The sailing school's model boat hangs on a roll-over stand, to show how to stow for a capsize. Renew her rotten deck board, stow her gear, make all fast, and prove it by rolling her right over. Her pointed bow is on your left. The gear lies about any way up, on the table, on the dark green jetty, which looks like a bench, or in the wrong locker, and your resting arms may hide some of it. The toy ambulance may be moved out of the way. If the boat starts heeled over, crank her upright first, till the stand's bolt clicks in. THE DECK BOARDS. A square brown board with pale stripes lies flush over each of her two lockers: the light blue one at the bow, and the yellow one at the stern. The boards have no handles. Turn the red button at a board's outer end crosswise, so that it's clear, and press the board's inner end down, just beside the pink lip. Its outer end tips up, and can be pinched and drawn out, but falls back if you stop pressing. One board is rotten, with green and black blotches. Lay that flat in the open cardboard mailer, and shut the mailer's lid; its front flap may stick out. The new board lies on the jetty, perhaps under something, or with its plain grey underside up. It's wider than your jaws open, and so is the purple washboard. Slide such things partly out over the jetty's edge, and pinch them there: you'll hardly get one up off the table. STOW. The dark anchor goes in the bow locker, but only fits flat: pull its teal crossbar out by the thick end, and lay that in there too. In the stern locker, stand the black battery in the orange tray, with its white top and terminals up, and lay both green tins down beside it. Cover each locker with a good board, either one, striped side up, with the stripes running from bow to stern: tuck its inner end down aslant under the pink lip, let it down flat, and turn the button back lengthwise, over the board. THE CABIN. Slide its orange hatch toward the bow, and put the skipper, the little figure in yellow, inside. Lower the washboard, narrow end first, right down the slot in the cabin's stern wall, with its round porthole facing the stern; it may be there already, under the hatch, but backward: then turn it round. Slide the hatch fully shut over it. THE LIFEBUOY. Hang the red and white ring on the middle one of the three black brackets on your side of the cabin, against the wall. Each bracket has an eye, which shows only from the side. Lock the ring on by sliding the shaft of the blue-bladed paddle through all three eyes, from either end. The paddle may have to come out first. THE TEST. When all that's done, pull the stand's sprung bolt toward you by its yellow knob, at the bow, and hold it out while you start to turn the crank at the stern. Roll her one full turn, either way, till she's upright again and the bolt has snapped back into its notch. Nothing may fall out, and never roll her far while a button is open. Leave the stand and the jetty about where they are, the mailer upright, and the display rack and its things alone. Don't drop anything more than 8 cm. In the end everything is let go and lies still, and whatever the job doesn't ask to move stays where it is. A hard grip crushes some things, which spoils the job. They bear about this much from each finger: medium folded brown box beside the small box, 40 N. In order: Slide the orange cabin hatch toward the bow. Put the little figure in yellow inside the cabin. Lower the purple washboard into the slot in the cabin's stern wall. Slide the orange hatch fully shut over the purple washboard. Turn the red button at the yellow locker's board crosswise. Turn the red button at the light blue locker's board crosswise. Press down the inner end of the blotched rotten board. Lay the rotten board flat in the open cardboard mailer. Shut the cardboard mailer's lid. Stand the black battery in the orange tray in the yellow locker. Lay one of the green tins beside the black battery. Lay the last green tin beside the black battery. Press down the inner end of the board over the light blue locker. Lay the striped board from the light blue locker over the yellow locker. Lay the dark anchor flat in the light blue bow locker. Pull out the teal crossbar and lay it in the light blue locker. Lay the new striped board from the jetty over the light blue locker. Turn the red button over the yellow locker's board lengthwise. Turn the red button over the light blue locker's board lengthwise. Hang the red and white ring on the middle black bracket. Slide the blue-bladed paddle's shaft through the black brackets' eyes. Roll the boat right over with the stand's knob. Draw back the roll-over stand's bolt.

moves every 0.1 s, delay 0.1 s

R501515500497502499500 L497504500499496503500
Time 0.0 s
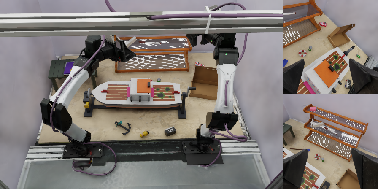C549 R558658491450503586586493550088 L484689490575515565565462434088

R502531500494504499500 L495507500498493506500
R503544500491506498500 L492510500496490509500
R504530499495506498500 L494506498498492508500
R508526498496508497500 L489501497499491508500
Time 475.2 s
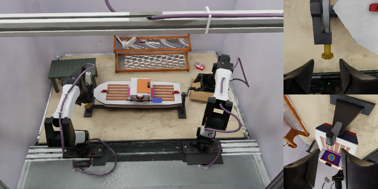C549 R571740477475587542499543410045 L426753462500589547600501498050

R498515507 L501506506504500499500
R498514507 L501504507505500499500
R498514507 L501503507505500499500
R497516506 L502505506504500499500
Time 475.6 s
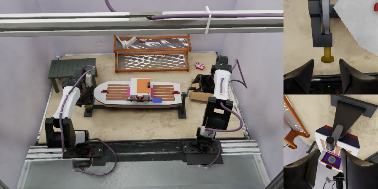C549 R570742479475587543498544410045 L426756462500588547600501498050

R497517506 L502506505503501499500
R498517506 L502506506504501499500
R498515505 L502504506504501499500
R499512503 L502501506504501499500
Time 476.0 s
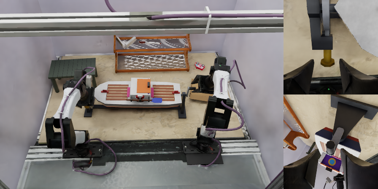C549 R569744480475587543498544410045 L426759462500588547600501499050

R499510502 L502497506504501499500
R499509501 L502496506504501499500
R499509501 L502497505503501499500
R499510500499501499460 L502497505503501499460
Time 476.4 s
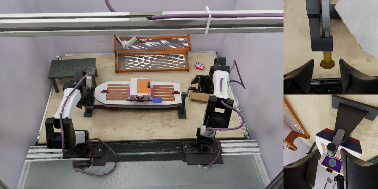C549 R569745481475587543498544410045 L426759462500588548600501499050

R499508500499501500460 L502497504503501500460
R500505500500501500468 L501498503502500500461
R500502501500501500484 L500498503502500501475
R500502501500501500484 L499498502502500501475
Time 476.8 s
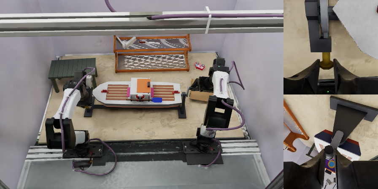C549 R569747481475587543498543410017 L426759463501587549600500498026

R500502501500501500484 L499498502501500501475
R500502501 L499498502
R499502501 L500498502
R499502501 L500498502
R499502501 L500499502
R499502501 L500498502
R499502501 L500499502
R499502501 L499498502
R500502501 L499499502
R499502501 L500498502
R499502501 L500499502
R499502501 L500499502
R499502501 L500499502
R499502501 L500498502
R499502501 L500498502
R499502501 L499499502
R500502501 L500499502
R499502501 L500499502
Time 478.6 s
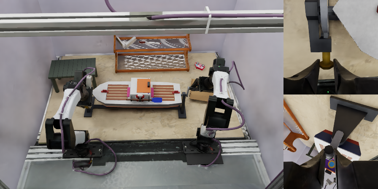C549 R569747481475587543498543410017 L426759463501587549600500498026

R499502501 L500499502
R499502501 L500499502
R499502501 L499500497499500500490
R500502501 L499502492498500500490
R499502501 L499503487496500500490
R499502501 L499505482495500500490
R499502501 L499505482495500500490
R499502501 L499506478494500500490
R499502501 L499507475493500500490
R499502501 L499508472492500500490
R500502501 L499509469491500500490
R499502500 L499510468490500500490
R499502500 L499511467490500500490
R499502499 L499511467490500500490
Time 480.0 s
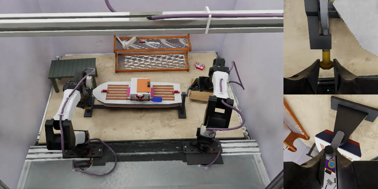C549 R569747481475587543498544410017 L426759461501588548600500498026

R499502499 L499511468490500500490
R500502499 L499511470490500500490
R500502497 L499511472490500500490
R499502497 L499511472490500500490
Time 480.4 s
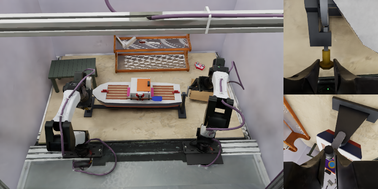C549 R569747482475586544497545411017 L426759460501588548600500498026

R499502496 L499511472490500500490
R499502497 L499511472490500500490
R499502497 L499511473490500500490
R500502497 L499511476490500500490
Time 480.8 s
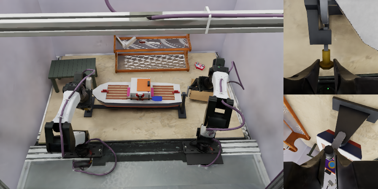C549 R569747482476586544497545411017 L426759459501587548600500498026

R500502497 L499510477490500500490
R499502497 L499510477490500500490
R500501502499501500490 L499510477490500500490
R501500508500501500490 L499510477490500500490
R502500508 L499510477490500500490
R502501512 L499510477489500500490
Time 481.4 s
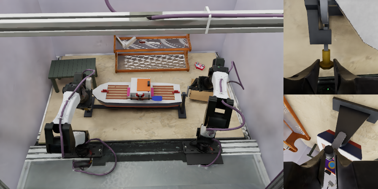C549 R569747482476586545497546411017 L426759459501587549600500498026

R502501514 L499510477489500500490
R502502514 L499510477489500500490
R502501511 L499510477489500500490
R502501509 L499510477489500500490
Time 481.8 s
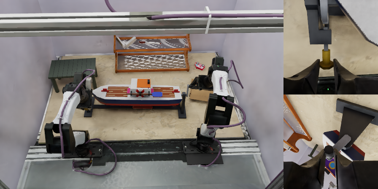C549 R569748486476586546497546411017 L426759459501587549600500498026

R502502508 L499510477489500500490
R502503509 L499510477489500500490
R502503509 L499510477489500500490
R502502507 L499510477489500500490
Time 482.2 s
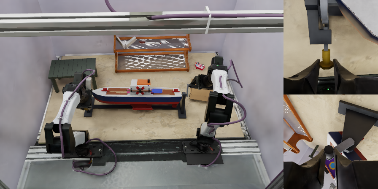C549 R569748488476586546497547412017 L426759459501587549600500498026

R502500504 L499510477489500500490
R502499502 L499510477489500500490
R502498501 L499510477489500500490
R502498501 L499510477489500500490
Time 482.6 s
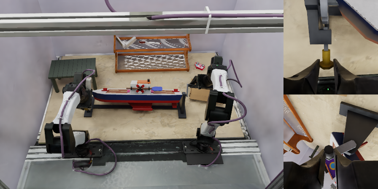C549 R569749489476586546497547412017 L426759459501587549600500498026

R502498501 L499510477489500500490
R502498500 L499510477489500500490
R502498500 L499510477489500500490
R502498500 L499510477489500500490
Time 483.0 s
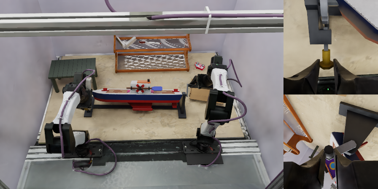C549 R569750489476586545497545411017 L426759459501587549600500498026

R501498500 L499510477489500500490
R500498500 L499510477489500500490
R500498500 L499510477489500500490
R500498500 L499510477489500500490
R500498500 L499510477489500500490
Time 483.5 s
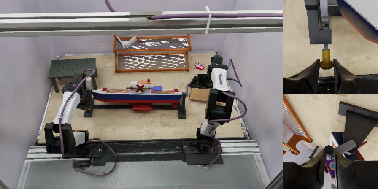C549 R569750489476586544497545411017 L426759459501587549600500498026

L499510477489500500490
L499510477489500500490
L499510477489500500490
L499510477489500500490
L499510477489500500490
L499510477489500500490
L499510477489500500490
L499510477489500500490
L499510477489500500490
L499510477489500500490
L499510477489500500490
L499508483492500500490
L499506488494500500490
L499504491495500500490
L499503493496500500490
L500502496497500500490
L500501499498500500490
L500500501500500500490
L500499504501500500490
L500498505
L500498505
L500498505
L500498505501500500525
L500498504501500500525
L500498504501500500524
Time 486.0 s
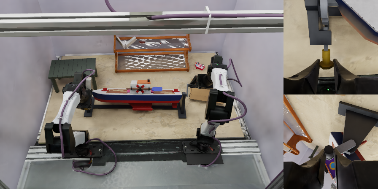C549 R569749489476587544497545411017 L426759460500587550600501498037

L501499503
L502499503
L502499503
L502499502
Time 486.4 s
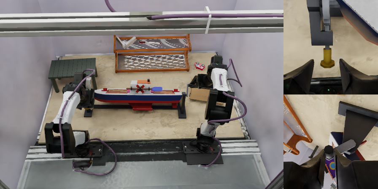C549 R569749489476587544497545411017 L426759460499587550600501499050

L502498502
L501498501
L501498501
hold
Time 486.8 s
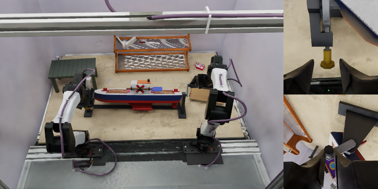C549 R569749489476587544497545411017 L426759460499587550600501499050

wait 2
R500504505499500500490 L500486499
R500508508 L500471499
R501512511 L500458498
R502513512 L500469494
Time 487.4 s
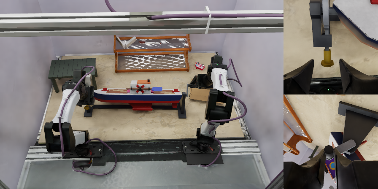C549 R569749489476587544497545411017 L426752463500585553600501499050

R502517513498501500490 L500474489494500500500
R502521513 L500476486492500500500
R502524512497500500490 L500468487492500500500
R502522510 L500475489494500500500
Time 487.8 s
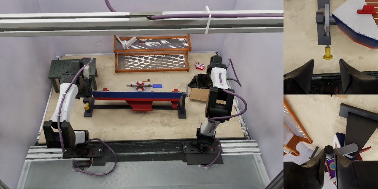C549 R569751491476587543497544410017 L426740464500584555600501499050

R501528509 L502479491497505499500
R501533507497500499490 L503484493500511499500
R501539504497500499490 L505481499504517498500
R501543500496500499490 L506477506509520498500
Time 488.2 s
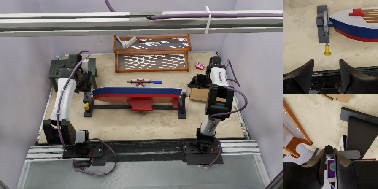C549 R569755493475587543497544410017 L427730465504582557600500493050

R500545494495500500490 L508477509511523498500
R500545488494499500490 L511476513512525497500
R499544482493499500490 L512473516514526497500
R498543476493499500490 L513472519516526497500
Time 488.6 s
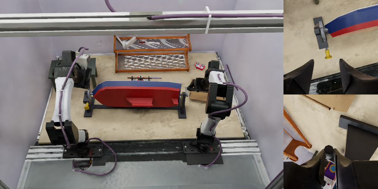C549 R569763494476586545497545411017 L428723467517576563597499475050

R497541470492498500490 L512481514512520497500
R496537466493498501490 L510489508508514498500
R496529463494498501490 L507495504504509498500
R495523461496497501490 L504498502502505499500
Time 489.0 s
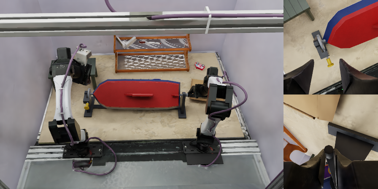C549 R569771489477587543497543410017 L430717471529568567591501459050

R495516459496497502490 L502499502501503499500
R495511457496497502490 L502499501
R495503457496497503490
R495496459497497503490
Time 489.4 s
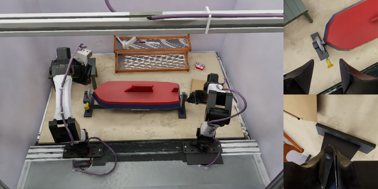C549 R569774481478587544497544410017 L431717472532567567590501456050

R495489465498497503490
R495484471500497503490
R495480478501497503490
R496477484502497503490
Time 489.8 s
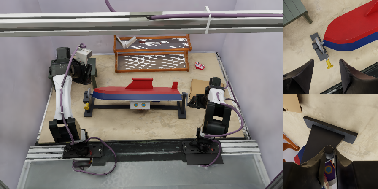C549 R569771471478588542497543410017 L431717472533567567590500456050

R496473489502498503490
R496470493501498503490
R497468498502498503490
R497466503503498503490
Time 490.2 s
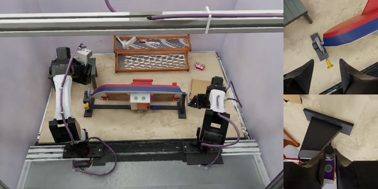C549 R569764467478588543497543410017 L431717472533567567590500456050

R498466509504498503490
R498466514505498503490
R499467520505499503490
R499470524504499503490
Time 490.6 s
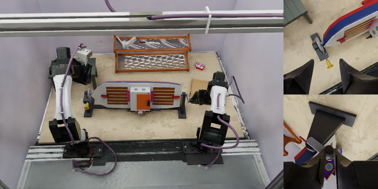C549 R569756468478588543497543410017 L431717472533567567590500456050

R500475529504499503490
R500478532503500502490
R501484531504500502490
R501487530504500501490
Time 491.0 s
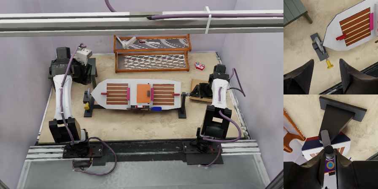C549 R569749473477587543497544410017 L431717472533567567590500456050

R503491527504501501490
R502493527504501501490
R503494527505502501490
R503495526505502500490
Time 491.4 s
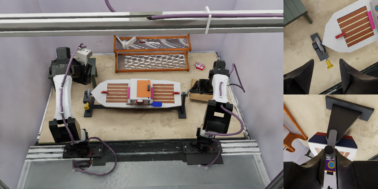C549 R569747477476587543497543410017 L431717472533567567590500456050

R504495525505502500490
R504496524505502500490
R504497524504502500490
R504498523504502500490
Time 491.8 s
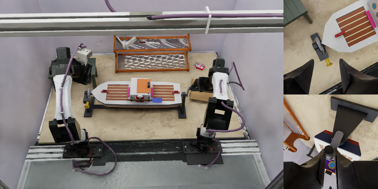C549 R569747481476587544497545411017 L431717472533567567590500456050

R504497522504502500490
R505497522505502500490
R505497522505502500490
R505497522506502500490
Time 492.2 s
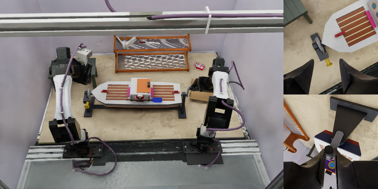C549 R569747481476587543497543410017 L431717472533567567590500456050

R504498522506502500490
R504497522506502500490
R504497522506502500490
R505497522506502500490
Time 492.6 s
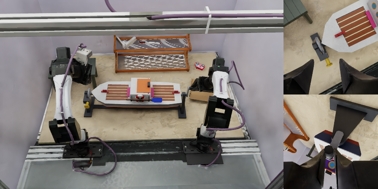C549 R569747481476587542497543410017 L431717472533567567590500456050

R504499517505502500490
R503500514504501500490
R502500511503501500490
R501501508
R501502505502500500490
R500502503501500501490
R500503500
R499503500500499501524
R499502500500499501524
R499502500500499501522
R499503500
R499503499501497499500
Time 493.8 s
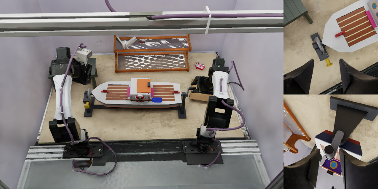C549 R569747481476587542495542410040 L431717472532567567590500456050

R499503499501496499500
R499503499501496499500
R499503500501496499500
R499503500501497499500
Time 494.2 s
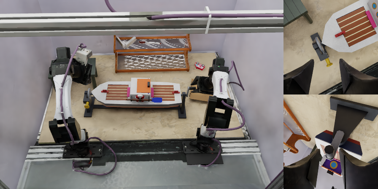C549 R569747481476587542495543410040 L431717472532567567590500456050

R499503500
R499503499
hold
hold
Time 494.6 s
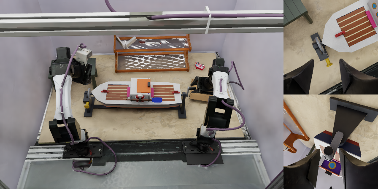C549 R569747481476587543497543410040 L431717472532567567590500456050

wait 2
R503488494
R507476488
R509464483
R512454481
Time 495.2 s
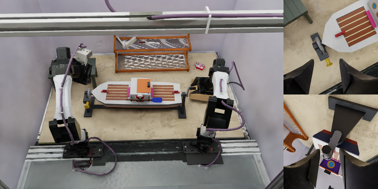C549 R569746479476587542497543410040 L431717472532567567590500456050

R511452477
R509454473
R504469477497499501500
R500482482496498502500
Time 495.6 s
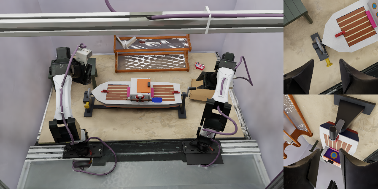C549 R574732476478586546497546411040 L431717472532567567590500456050

R497494488496498502500
R498496492497499502500
R500495496
R501495498
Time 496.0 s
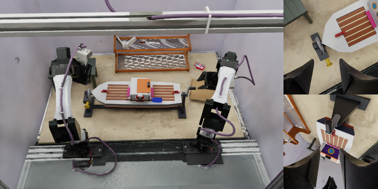C549 R573730472476587543498544410040 L431717472532567567590500456050

R501495499
R501496500
hold
hold
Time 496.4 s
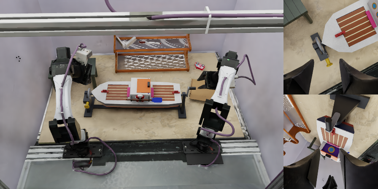C549 R574729472475587543498544410040 L431717472532567567590500456050

hold
hold
hold
hold
